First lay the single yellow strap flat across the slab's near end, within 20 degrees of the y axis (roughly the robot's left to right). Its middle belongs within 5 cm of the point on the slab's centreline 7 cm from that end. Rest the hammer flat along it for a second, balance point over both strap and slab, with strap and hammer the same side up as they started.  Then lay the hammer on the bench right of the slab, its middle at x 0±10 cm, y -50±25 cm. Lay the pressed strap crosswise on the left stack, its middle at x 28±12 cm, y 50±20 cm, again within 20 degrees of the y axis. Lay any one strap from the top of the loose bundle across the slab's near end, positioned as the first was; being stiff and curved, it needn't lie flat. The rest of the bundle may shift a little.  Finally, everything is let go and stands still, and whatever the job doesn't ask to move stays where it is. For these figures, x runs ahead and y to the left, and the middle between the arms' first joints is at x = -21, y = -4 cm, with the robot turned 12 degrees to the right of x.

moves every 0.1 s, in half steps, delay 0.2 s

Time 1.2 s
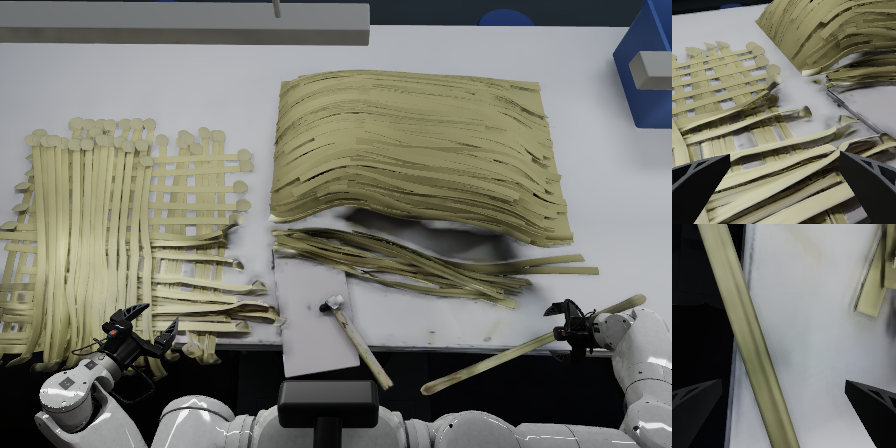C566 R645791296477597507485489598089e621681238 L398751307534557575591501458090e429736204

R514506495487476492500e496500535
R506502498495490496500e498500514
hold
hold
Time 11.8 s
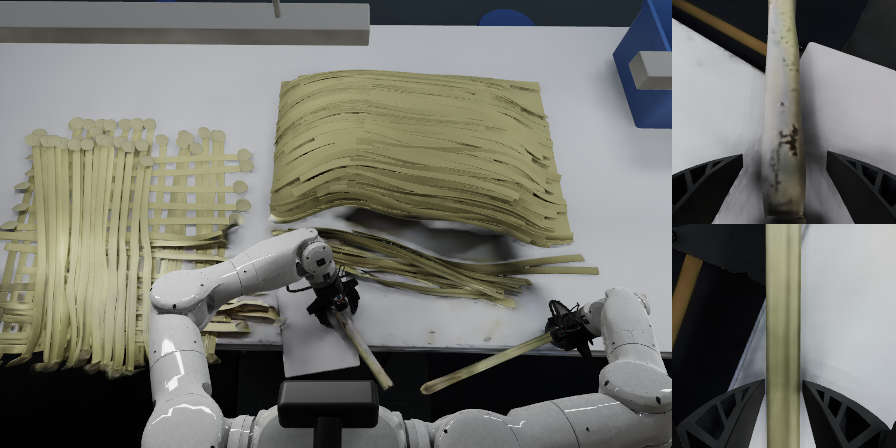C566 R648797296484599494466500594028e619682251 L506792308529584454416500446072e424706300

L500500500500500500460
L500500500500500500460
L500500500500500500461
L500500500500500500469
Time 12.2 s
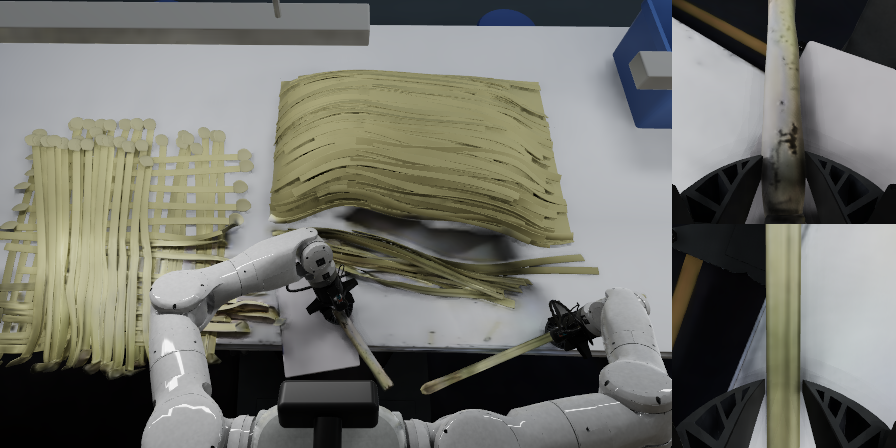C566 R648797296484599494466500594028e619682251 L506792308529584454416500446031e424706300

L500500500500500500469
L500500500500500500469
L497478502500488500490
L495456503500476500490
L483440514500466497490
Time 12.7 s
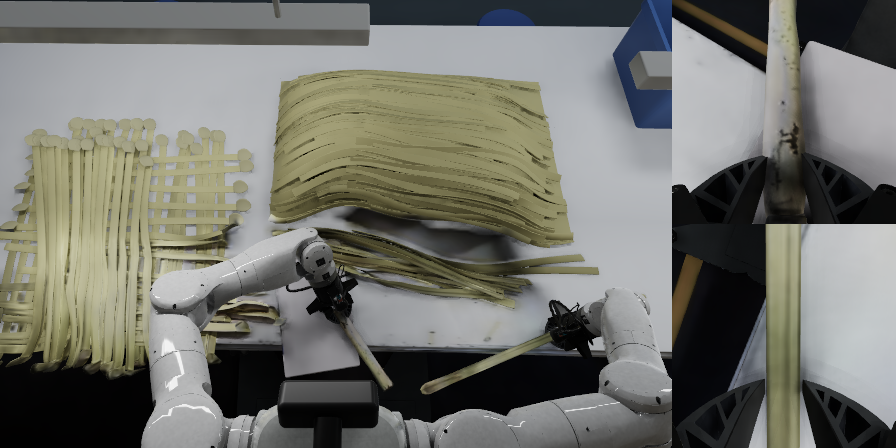C566 R648797296484599494466500594028e619682251 L505791308529584455417499444031e421705299

L472440522502464496490
L453446531500462497490
L447450533500462497490
L444454535502462499490
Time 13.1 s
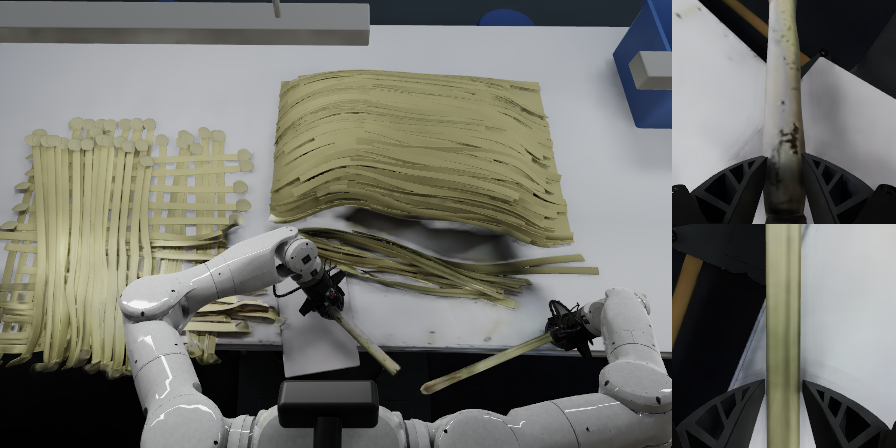C566 R648797296484599494466500594028e619682251 L500781311540584464434499425031e410701294

L446454534502464499490
L445454537502464499490
L445454537502462499490
L444454535502462499490
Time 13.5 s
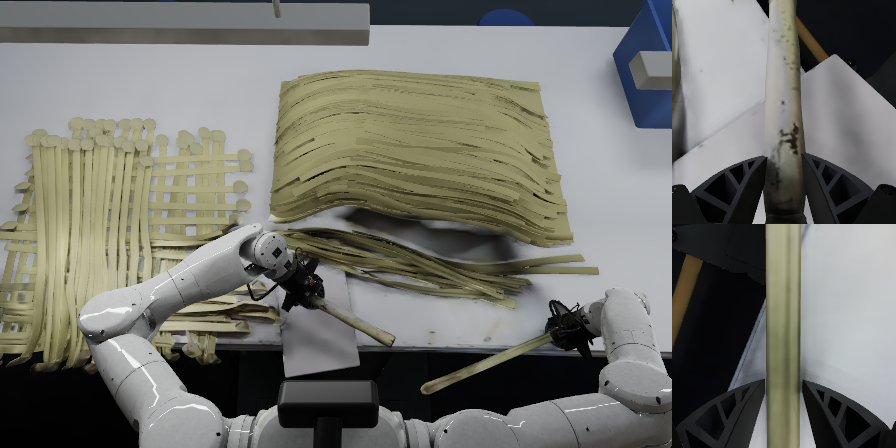C566 R648797296484599494466500594028e619682251 L488773318548584476456499410031e397696286

L444452535500462497490
L444452535503462498490
L444454535503462498490
L452460529502468499490
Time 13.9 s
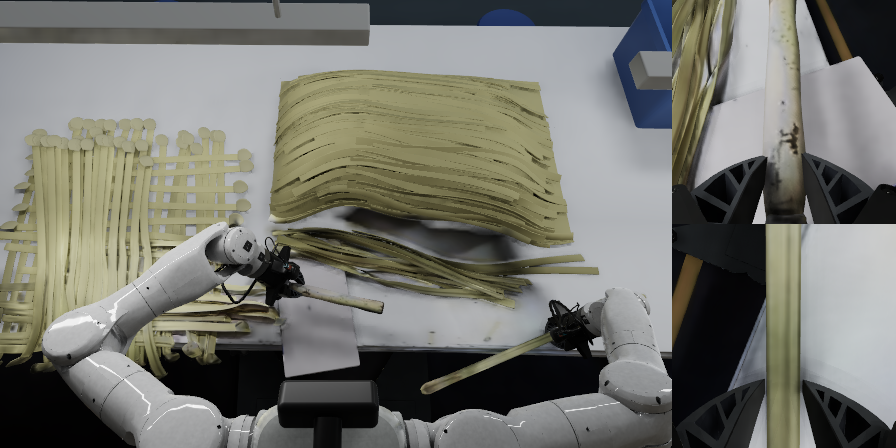C566 R648797296484599494466500594028e619682251 L477764325553584490482500402031e388691277

L455464527500472500490
L478476513502484499490
L493488507502494499490
L503494500
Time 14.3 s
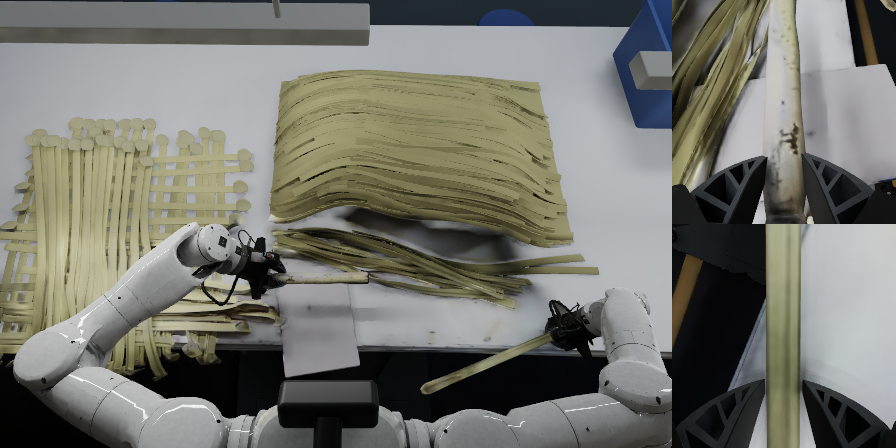C566 R648797296484599494466500594028e619682251 L468759330554584501502500400031e383688270

L504496502
L504496502
L504494502
L501496502
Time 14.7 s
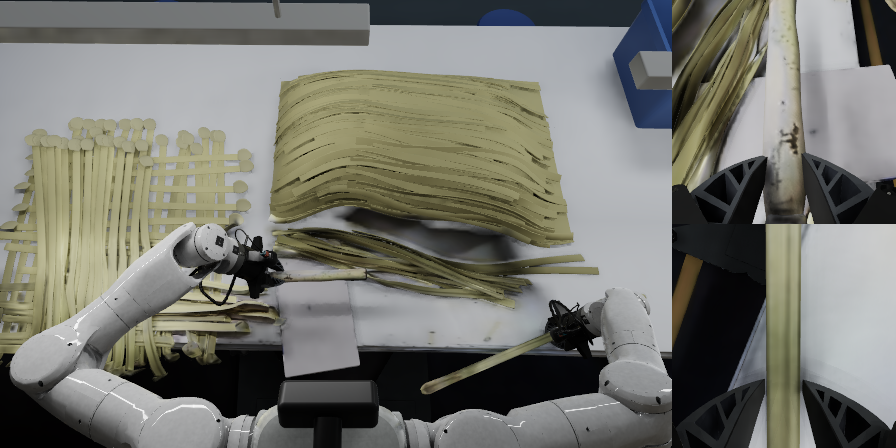C566 R648797296484599494466500594028e619682251 L468758329554584501502500400031e383688269

hold
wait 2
R480470499
R461438501
R428426512505504504490
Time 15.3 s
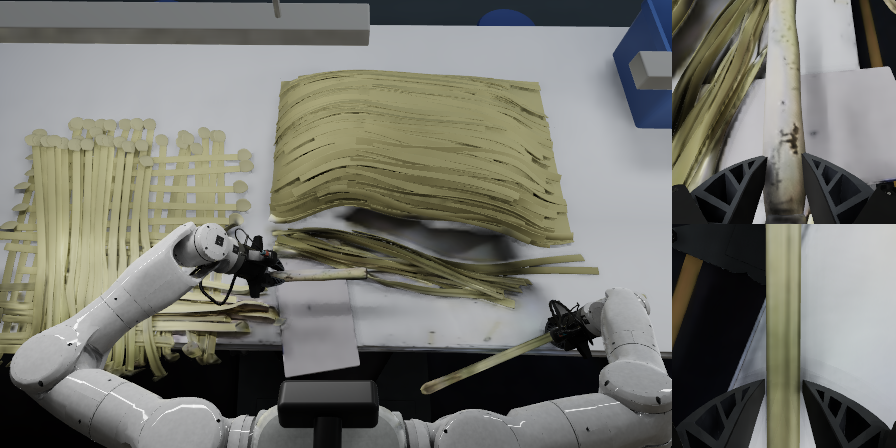C566 R647796294485599492466502594028e620682247 L468758330554584501502500400031e383688269

R406432516505504504490
R393436515
R394434514
R395434511504502502490
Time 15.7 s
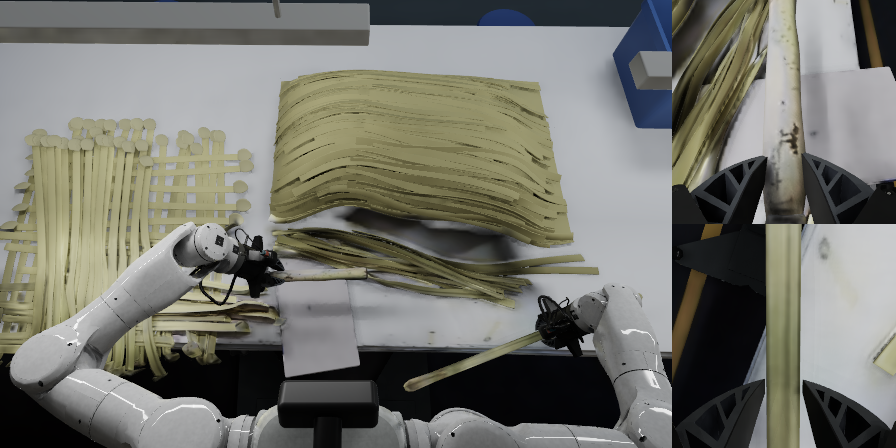C566 R631782296485599493468502595028e621681233 L468758330554584501502500400031e383688269

R397434510
R397436510
R398436511503500500490
R398436509503502500490
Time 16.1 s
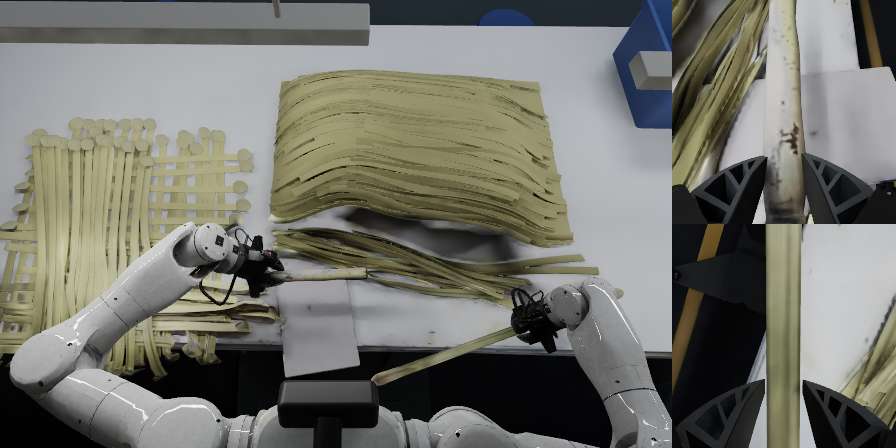C566 R611770297484599494470501595028e620682226 L468758330554584501502500400031e383688269

R398434509
R400434507
R399434510501498502490
R399436510501500502490
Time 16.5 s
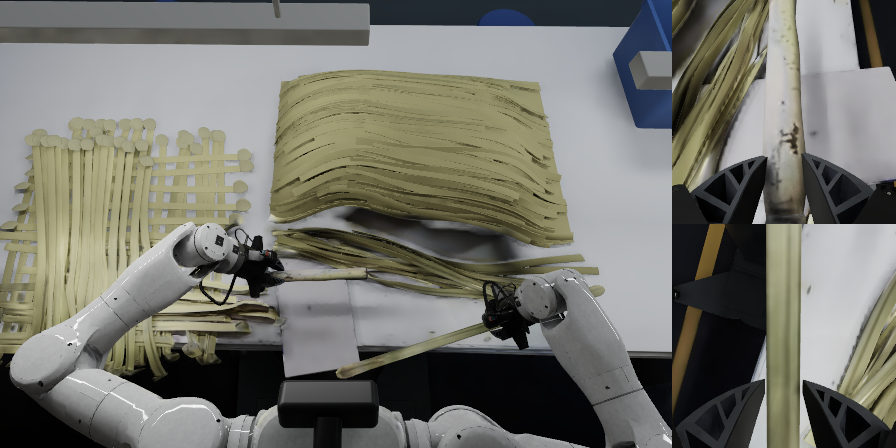C566 R590757298484599495473501596028e620682227 L468758330554584501502500400031e383688269

R399436510
R400436507503498500490
R400436507503498498490
R401436509503500498490
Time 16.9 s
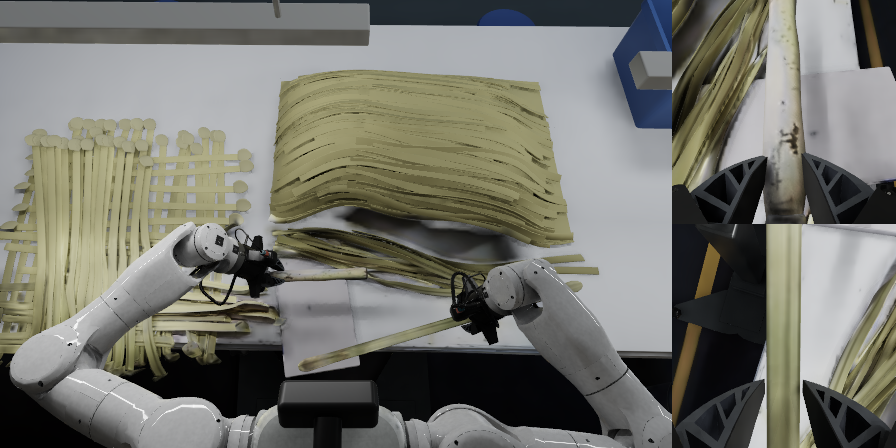C566 R570744299482598495475501597028e621679236 L468758330554584501502500400031e383688269

R400436507
R413442508
R423450508503498500490
R456470507
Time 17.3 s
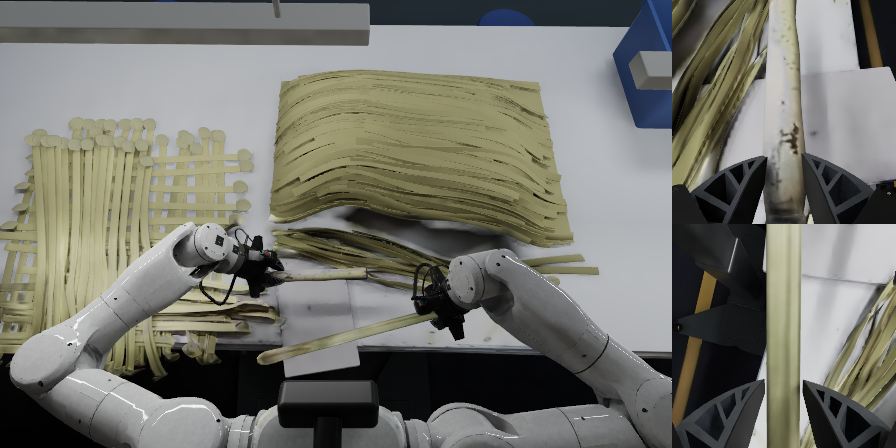C566 R550732300483598495476501597028e620673250 L468758330554584501502500400031e383688269

R486488505
R501498504
R501498504
R500498503
